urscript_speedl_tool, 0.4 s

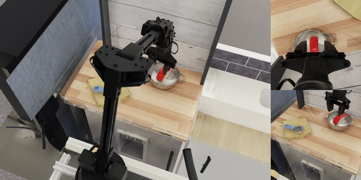R 73 668 541, -2 100 -2, -82 0 58, 39. Camera 747, 0 83 56, 100 0 0

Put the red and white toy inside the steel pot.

speedl(in_tool([0.033, 0.062, -0.024, 0.00, 0.00, 0.00]), a=5)
rq_move(51)
